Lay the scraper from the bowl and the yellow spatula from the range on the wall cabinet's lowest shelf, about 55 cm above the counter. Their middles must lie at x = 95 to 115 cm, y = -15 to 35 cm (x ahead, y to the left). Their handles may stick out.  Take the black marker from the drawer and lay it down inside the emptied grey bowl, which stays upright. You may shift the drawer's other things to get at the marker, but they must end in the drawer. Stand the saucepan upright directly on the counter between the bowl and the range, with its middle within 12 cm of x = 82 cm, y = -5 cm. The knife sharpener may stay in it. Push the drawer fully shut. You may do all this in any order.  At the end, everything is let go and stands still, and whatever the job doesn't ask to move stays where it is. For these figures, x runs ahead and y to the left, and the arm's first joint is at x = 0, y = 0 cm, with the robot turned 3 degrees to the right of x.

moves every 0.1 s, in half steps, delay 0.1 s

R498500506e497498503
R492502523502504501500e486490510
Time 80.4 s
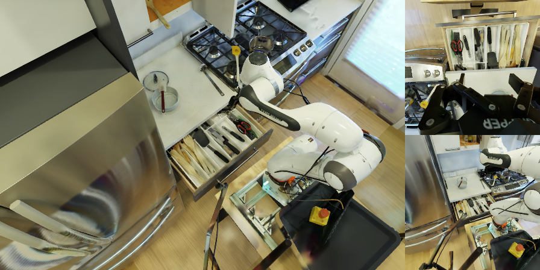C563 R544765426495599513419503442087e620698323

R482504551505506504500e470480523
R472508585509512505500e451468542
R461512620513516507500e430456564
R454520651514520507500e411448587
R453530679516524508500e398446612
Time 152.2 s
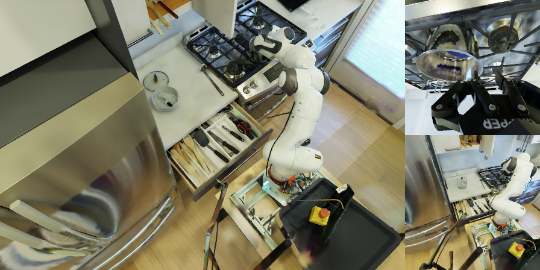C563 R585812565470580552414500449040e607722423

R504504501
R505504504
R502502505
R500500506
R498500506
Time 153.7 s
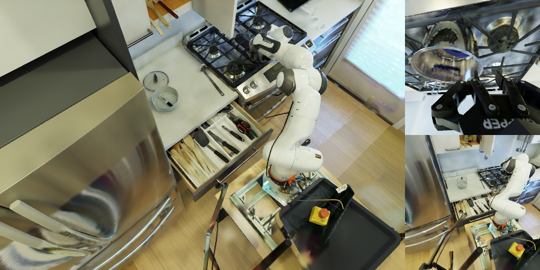C563 R582816570469581549414499448040e605728427

R482576563498504495500
R490572552
R495566543
R499544533501506498500
R501526526501506498500
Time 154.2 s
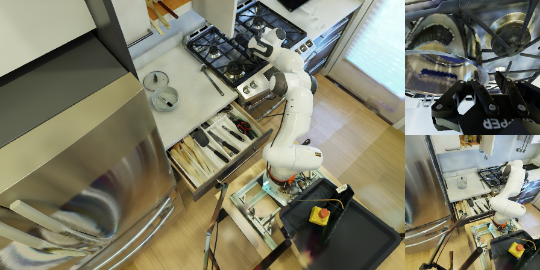C563 R578829577469582548415499448040e602741434

R502510518501506496460
R502502513501504496460
R500500511499504496464
R501502509499504496474
R502506507499504497484
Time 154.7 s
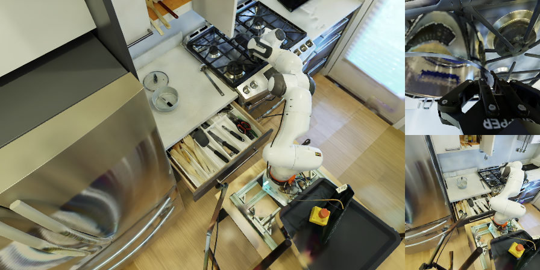C563 R579829579470582549414500449007e601744435

R499506504499502497493
R499506502498502499493
R500506500498502499493
R502478501
R503452499
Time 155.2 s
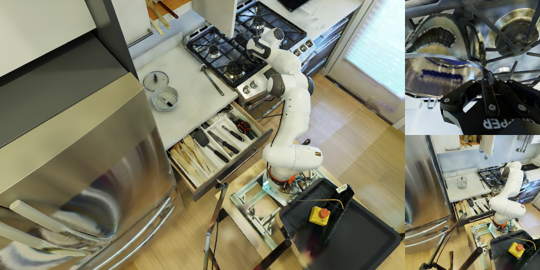C563 R578829580471582549414500450006e601744435

R503426499
R503402497
R500414494
R498432493
R501446496
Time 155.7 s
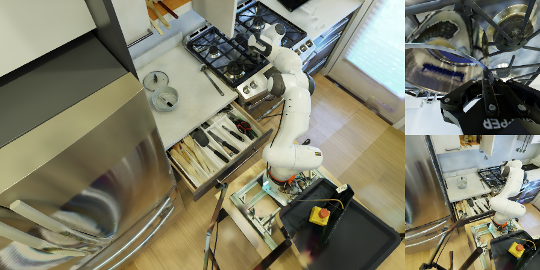C563 R578822580471583548413498450005e600742434

R503454497505498498495
R505456498505498498495
R504456499505498498495
R503460497505498498495
R504470495
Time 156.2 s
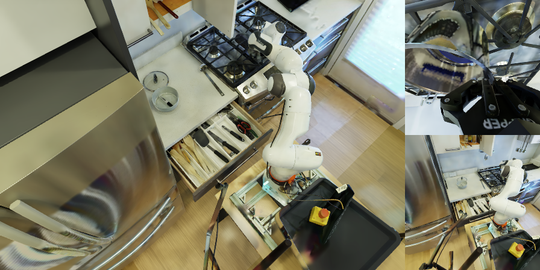C563 R578818580471582549413498450005e600741434

R503484492
R502498494
R503506497
R502508501
R501504503
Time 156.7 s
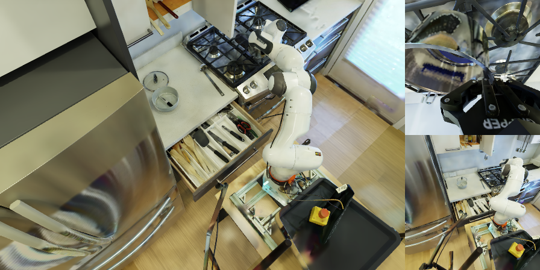C563 R579816579471583548414499450005e600738433

R500500506
R497496508
R497496508
R496496505
R496498505
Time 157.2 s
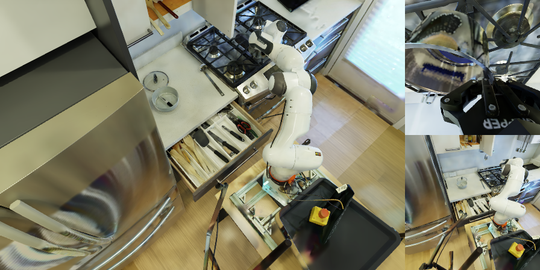C563 R579816579472583549414500450005e601738433

R496498505
R497500503
hold
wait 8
R479502482
R457504461503500499495
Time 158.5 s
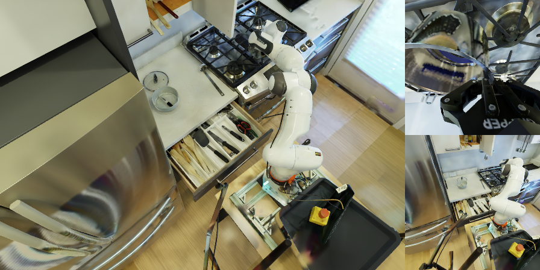C563 R578816579471582549414499450005e600737432

R456504457
R447504434
R444498418498498495495
R442496407498498495495
R459492419498498495495
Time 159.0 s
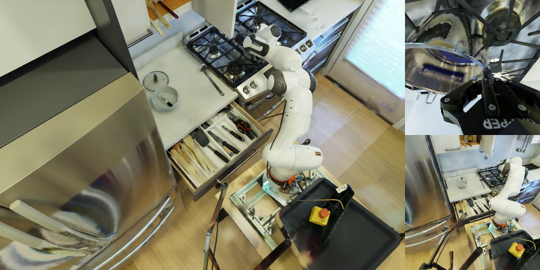C563 R568818574470580551414501449005e598732430

R459494413496500494495
R458494411498500493495
R450496403498500493495
R461496418498502495495
R458494415
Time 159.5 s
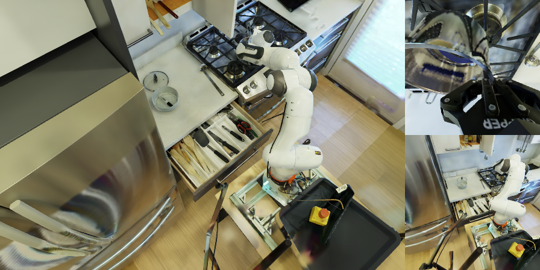C563 R557819563470580551416503446005e594724426

R459492413497504497495
R453492407498504495495
R465492420
R461492418
R459492418497504497495
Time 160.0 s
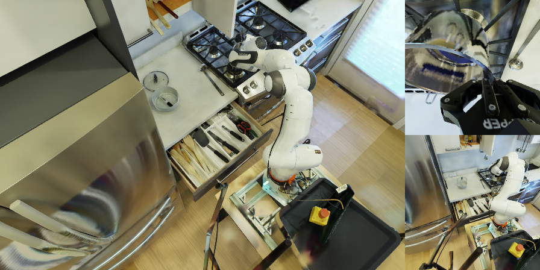C563 R546819553470581551416504445005e590718421

R455492412499504496495
R471492428
R465492426
R460492426499504496495
R452492421
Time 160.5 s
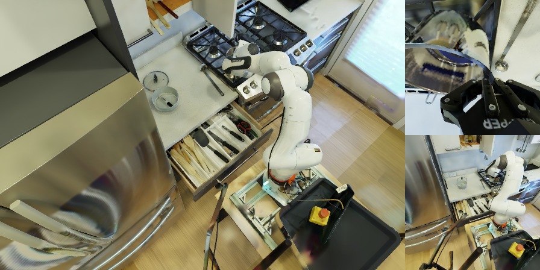C563 R536820543470580551417505444005e585714417

R466490435
R460490435
R457488436499504497495
R450490433
R465490443
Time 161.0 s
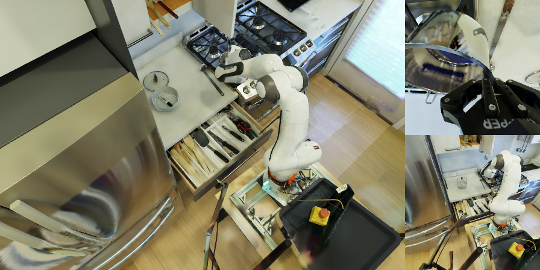C563 R524821534471581551418506444005e578712413

R459490443499504496495
R456492444
R444492442499504496495
R460490452
R456490452
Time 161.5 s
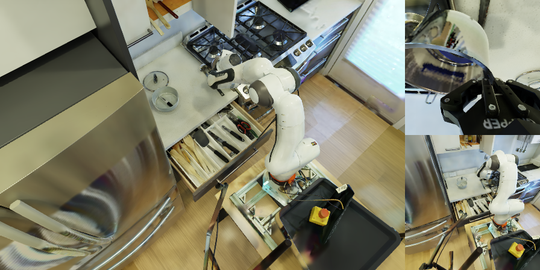C563 R511822526471581551418507443005e570711409

R454492456501502498495
R446494455
R460494462
R453498464
R448502467501502496495
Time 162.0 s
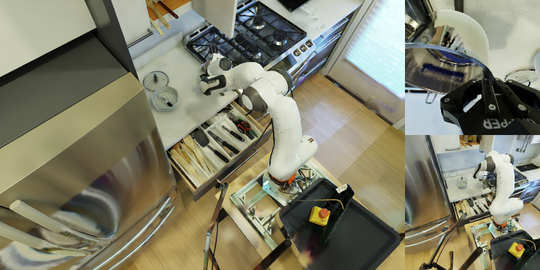C563 R499822519471581551419507442005e562712404

R439506468
R453506477
R445506480
R441506485499502497495
R431508484
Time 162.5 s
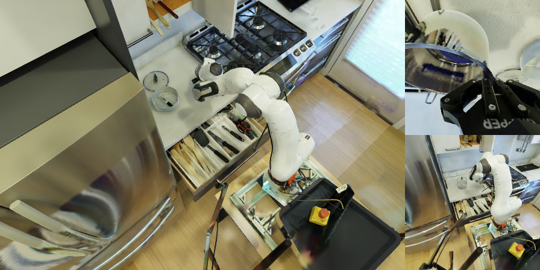C563 R485823512470581551419507441005e554714399

R448508490
R445512487498502495495
R441518487498502495495
R433520485498502493495
R450516491498502495495
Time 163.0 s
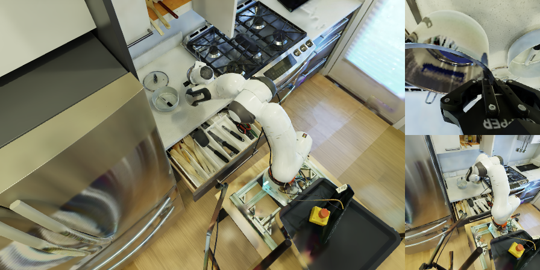C563 R473825508470581551420507441005e547717397

R467532497498502495495
R485544505498504495495
R498550512498504493495
R500548513499504496495
R496540511
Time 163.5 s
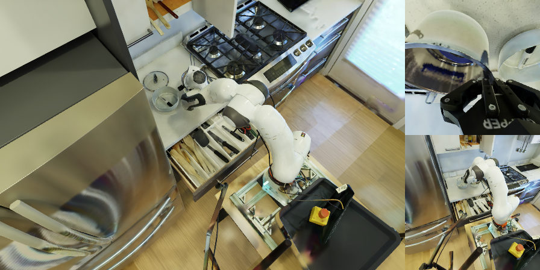C563 R467832506471582550421508440005e542723396

R496526511
R497518509
R499514508
R501514509
R504516508
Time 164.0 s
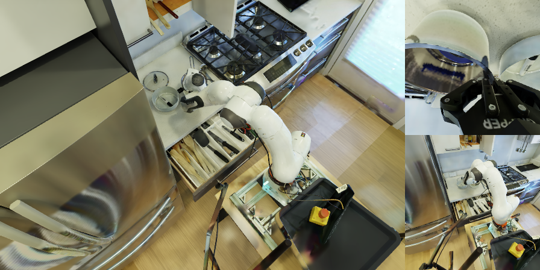C563 R466837506471582550421509440005e540726398

R504518508
R504516508
R505510510
R505504510
R505500510
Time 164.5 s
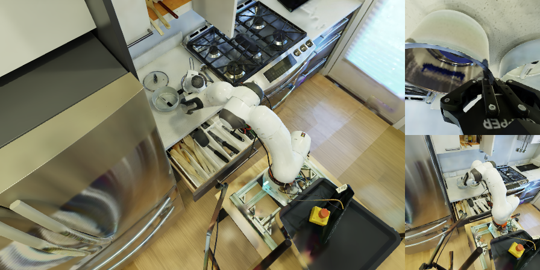C563 R466840506471582550421509440005e539728398

R507500509
R507500509
R508500507
R506500506
R503502503
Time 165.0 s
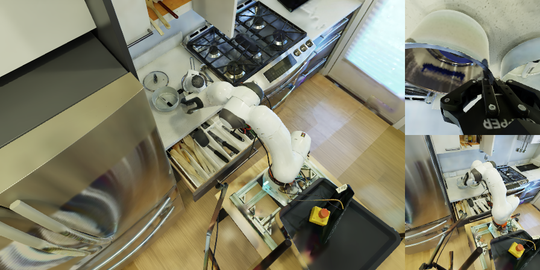C563 R466840507472582550420508441005e539728398

hold
hold
R500500500501500498530
R500500500499500497530
R503502499499500497527
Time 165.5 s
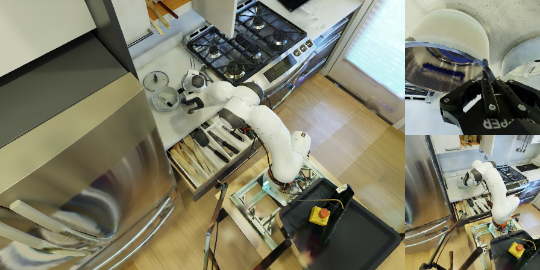C563 R466838508471581552420509441017e539728399

R506512489497502497517
R511492481495502496508
R515464476494502498500
R524428462490500499493
R537398445486498497493
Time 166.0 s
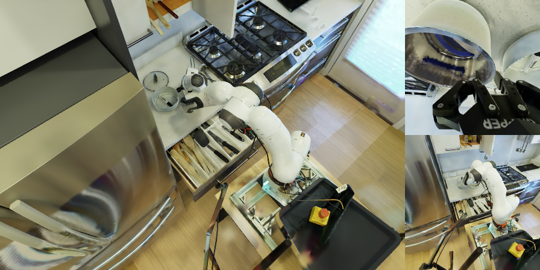C563 R465834509471580553420510441032e541725397

R553386417479494499480
R566388394475490498485
R569406384473486497478
R568422382473486497488
R553452406480488497490
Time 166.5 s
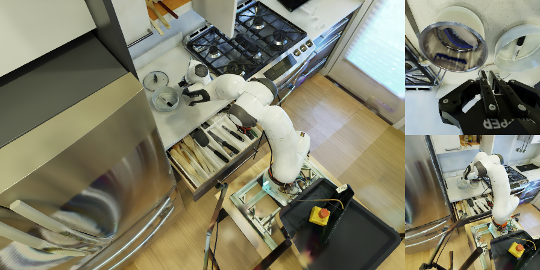C563 R471814499469584545421503439003e550711391

R539476431486490497500
R528494453491490497500
R519506464492492497500
R516506472492492497500
R513502475494494498498
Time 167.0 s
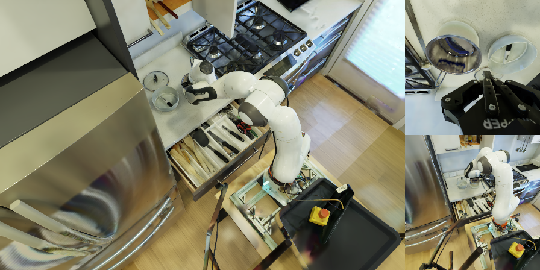C563 R475812493468586541422501437001e557704387

R511498481494496498498
R507494486
R503494491
R501498496
hold
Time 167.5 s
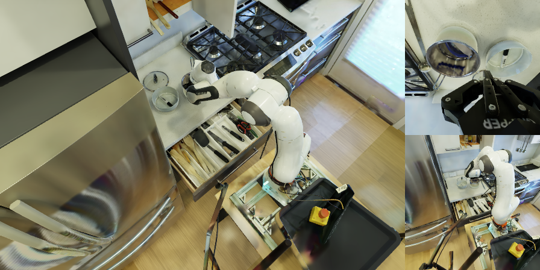C563 R476811490468587538424500435001e559702387

R499504502
R497504503
R497502503
R496502505
R496502505
R496502505
R496502505
R496502505
R500512494498500499498e497502501
R513540464492500497498e501500498
R533580418482500491498e505494493
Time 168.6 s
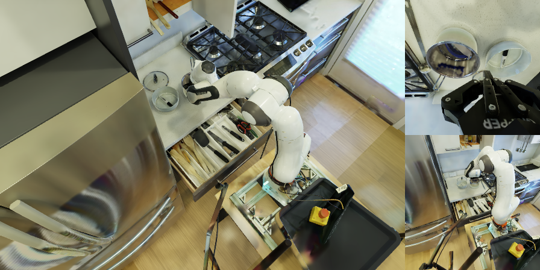C563 R477812489468587537423499436001e559702386

R564622363471498485498e510488484
R595650311463498478498e518482479
R629662266456498474498e525474471
R605606319469500480498e529474472
R628594295468502478498e537468467
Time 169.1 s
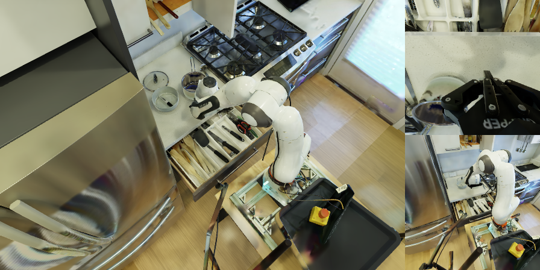C563 R491841458481597515424496435001e559702384

R658588272464502475498e544462460
R629560317471504481498e540466465
R659560293470504477498e543466462
R684552281470504472498e545466459
R647532332476502477498e540470465
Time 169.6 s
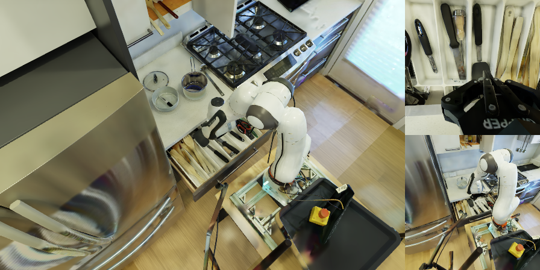C563 R517859421498600494424494435001e561699381

R665524325477502475498e543470462
R671512332480504474498e543470462
R680506329478504471498e544470460
R665496353483504475498e543472462
R619488400491504484498e539474467
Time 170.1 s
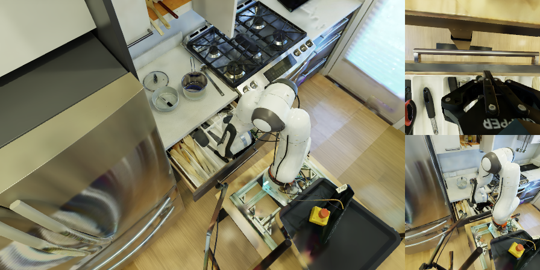C563 R550866389517596478425498434001e564696377

R564482446496506492498e535478472
R523482478501506498498
R502482494504506501498
R497484497504504501498
R497486497504504501498
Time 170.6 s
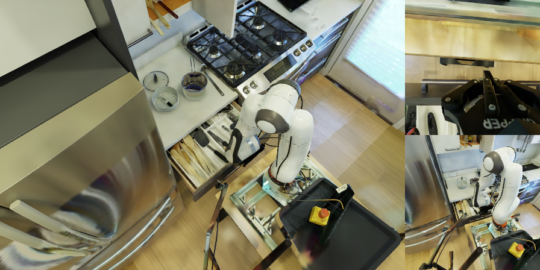C563 R558865382521595475425499434001e567695375

R498486495
R499488496
R501490498
R500494500
hold
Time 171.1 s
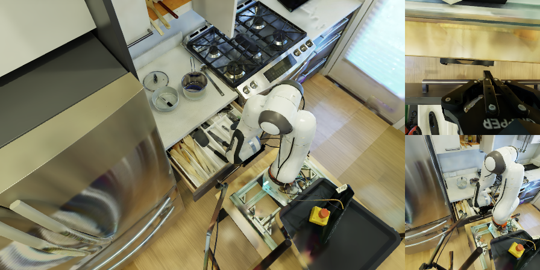C563 R557864382520595476424500435001e569693373

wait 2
R502504501
R502504501
R502504501
R502504501
R502504501
R502504501
R503532499
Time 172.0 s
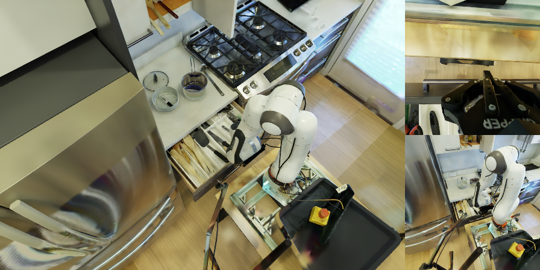C563 R557863382520595476424500435001e568694374

R503560497
R503586499502500501498
R504604501
R506604502
R505600498
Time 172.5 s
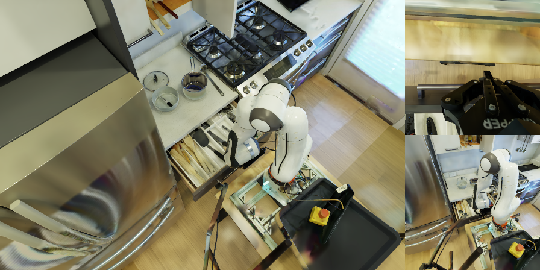C563 R559873380520595477423501436001e559701382

R496578505501500503498
R488560510
R477538522504498506498
R471524528504498506498
R462514540507498509498
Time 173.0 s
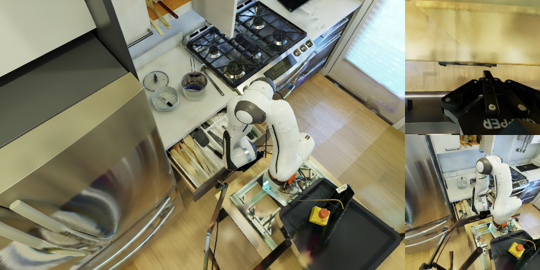C563 R558883381520595477423500436001e550712394

R458510551511498510498
R454510564515498512498
R438510584520498516498
R421512601523498519498
R410512614526498522498
